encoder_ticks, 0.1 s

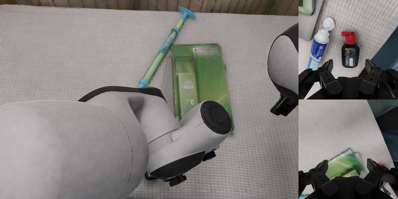R joints -5 -24 4 -143 2 119 68, 410 -255 286, 0 0 -100, -91 42 0, 85. L joints -2 2 -43 -151 14 138 -37, 273 8 77, -7 27 -96, -90 -43 -5, 72. Camera 103 26 840, 44 4 -90, 9 -100 0
1988,1771,2099,417,2069,3405,2817,85,2029,2071,1561,331,2203,3615,1631,72

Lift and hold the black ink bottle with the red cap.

1988,1771,2099,417,2069,3405,2817,85,2032,2174,1597,333,2306,3676,1592,72
